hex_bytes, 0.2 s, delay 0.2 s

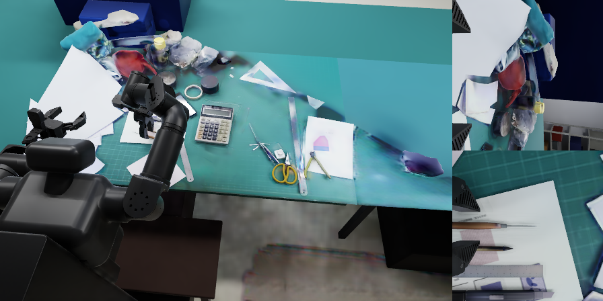R -360 1220 890, -8 100 3, 32 0 95, 39. L -636 1057 895, 25 28 93, 97 -3 -26, 108. Camera 1257, 0 84 55, 100 0 0

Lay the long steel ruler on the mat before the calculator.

7FD7F380C808807806A40800800800800800800000
